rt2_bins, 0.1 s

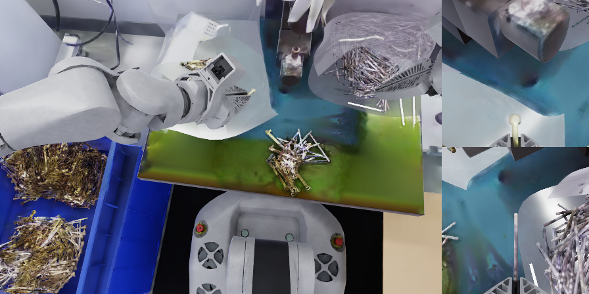R 564 -198 99, 5 52 -85, 88 -42 -21, 3. L 544 91 87, 46 -38 -80, -74 -66 -11, 4. Camera 219 50 734, 30 12 -95, 10 -99 -9

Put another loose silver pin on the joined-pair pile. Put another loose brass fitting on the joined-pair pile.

0 123 134 127 128 125 138 255 118 122 129 121 122 118 255
